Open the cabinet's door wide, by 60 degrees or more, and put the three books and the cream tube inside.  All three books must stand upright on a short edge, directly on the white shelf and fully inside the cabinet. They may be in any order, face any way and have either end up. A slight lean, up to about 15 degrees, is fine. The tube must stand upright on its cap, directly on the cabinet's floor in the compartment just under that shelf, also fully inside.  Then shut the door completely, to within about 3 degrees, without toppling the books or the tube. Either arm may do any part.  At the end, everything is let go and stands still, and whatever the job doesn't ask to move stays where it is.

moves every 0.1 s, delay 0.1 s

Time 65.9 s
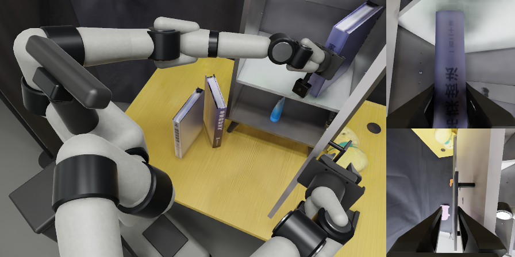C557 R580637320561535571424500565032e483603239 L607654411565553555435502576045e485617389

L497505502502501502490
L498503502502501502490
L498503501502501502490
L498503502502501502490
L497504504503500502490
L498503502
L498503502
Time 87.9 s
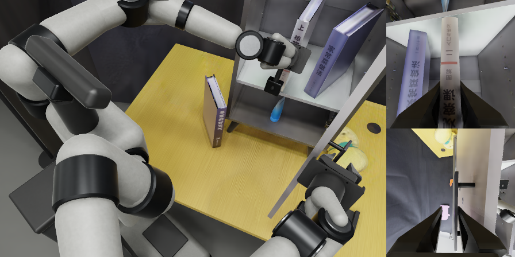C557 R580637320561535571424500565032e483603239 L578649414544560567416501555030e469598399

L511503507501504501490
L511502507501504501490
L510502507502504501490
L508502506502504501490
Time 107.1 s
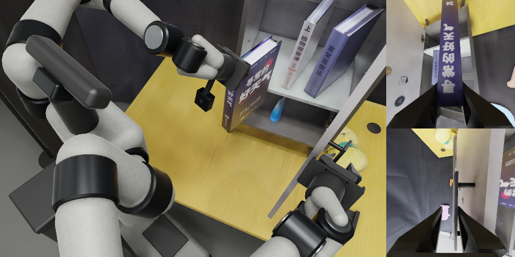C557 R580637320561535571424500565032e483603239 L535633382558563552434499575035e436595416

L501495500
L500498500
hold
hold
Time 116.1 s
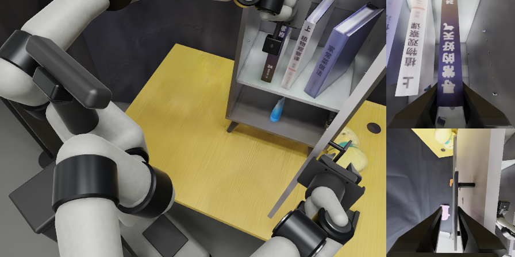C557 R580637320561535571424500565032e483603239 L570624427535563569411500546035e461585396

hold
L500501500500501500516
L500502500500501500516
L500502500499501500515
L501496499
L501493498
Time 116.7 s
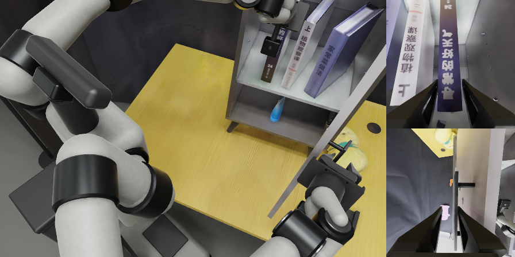C557 R580637320561535571424500565032e483603239 L569627427535564569411499546049e461585397

L501494499
L501495498
L498496493
L495497488
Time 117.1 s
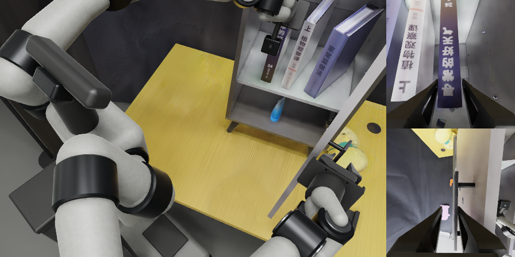C557 R580637320561535571424500565032e483603239 L569626426536564568412499547049e461584396

L493497486
L492498488
L491500490
L493501495
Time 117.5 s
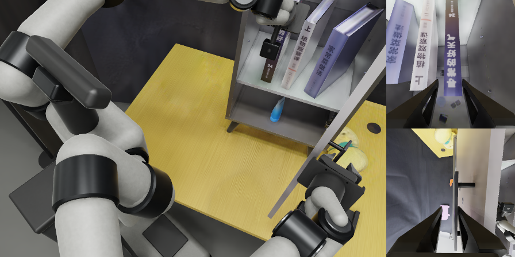C557 R580637320561535571424500565032e483603239 L567624420537564568412501548049e458582396

L494500494
L492501492
L491501489
L492500490
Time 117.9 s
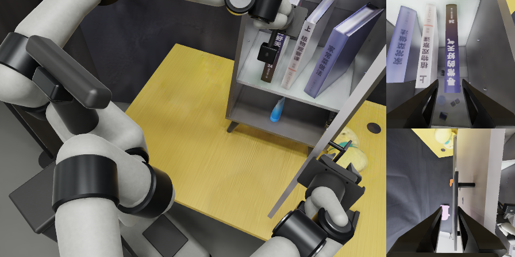C557 R580637320561535571424500565032e483603239 L565624416537564568412501548049e457581396

L492500493
L493501493
L493501494
L494501495
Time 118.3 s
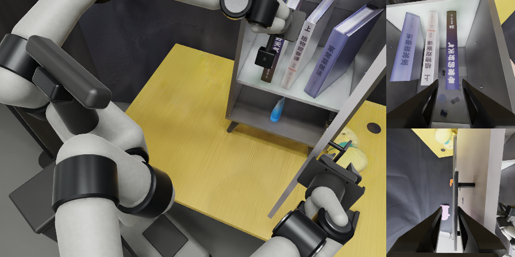C557 R580637320561535571424500565032e483603239 L563623412537564568412501548049e455579395

L494501497
L494502497
L494502496
L495501496
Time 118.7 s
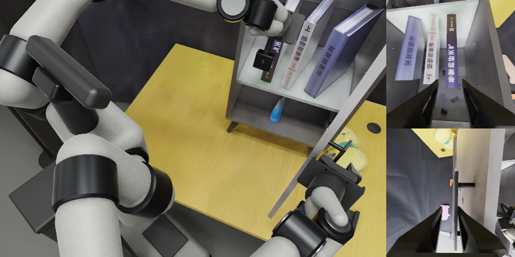C557 R580637320561535571424500565032e483603239 L562623410537564568412501548049e454578395

L495501497
L495502498
L495502498
L496502498
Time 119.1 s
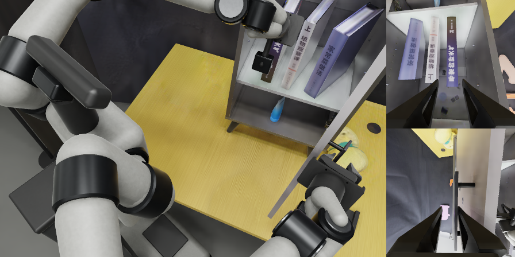C557 R580637320561535571424500565032e483603239 L561623408537564568412501548049e453577394

L496502498e499495493
L495502498e499495493
L497500497
L498500495
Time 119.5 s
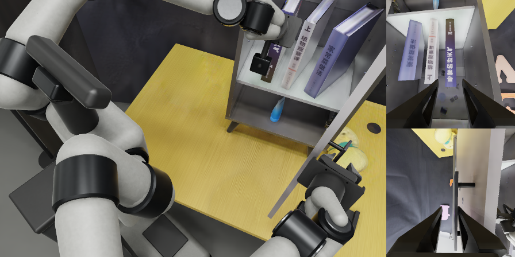C557 R580637320561535571424500565032e483603239 L559622407536563568412500547049e453576393

L497501495
L497501496
L497501499
L497501501
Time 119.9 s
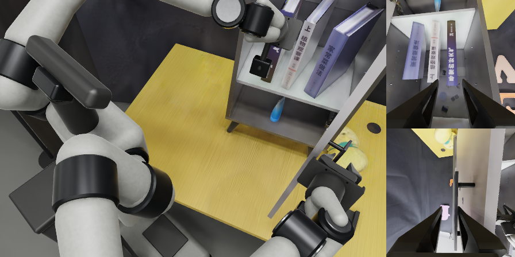C557 R580637320561535571424500565032e483603239 L559622404537563568412500548049e453576392

L497502502
L498501502
L498502502
L498502502
L499502502
hold
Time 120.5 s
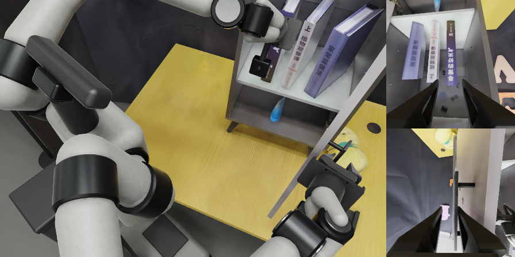C557 R580637320561535571424500565032e482603239 L559623405536563568412500547049e452575392

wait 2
R495500503 L495503500500501500500
R489500506 L490504500500503500500
R486500508 L487505501500505500500
R487500507 L487503502500505500500
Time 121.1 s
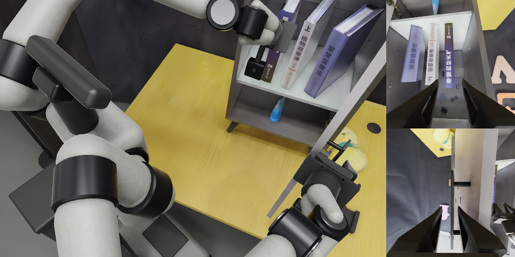C557 R577636323560534572423499564032e481604239 L555625405538564567413499550049e449575394

R488500506 L487503502500505500500
R490501504 L490502501500505500500
R490502505500499500500 L490502500500505500500
R489502506 L489503501500505499500
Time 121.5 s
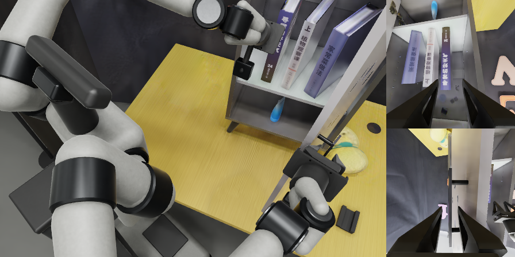C557 R573636325560534573423499564032e478606238 L550626405541565564416500554049e443574395

R487502507 L488504501500506500500
R487501508 L488504502501505500500
R488502507 L488503501501505499500
R488502507499499500500 L488504500500506499500
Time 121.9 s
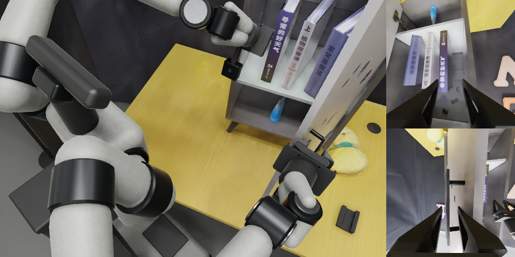C557 R568636329559534573423499563032e477607238 L545629405545565561420499560049e437573397

R490502506 L490502501500505499500
R490501507 L490502502501504500500
R489501508 L489504500501504500500
R488502509500499500500 L488504500500504500500
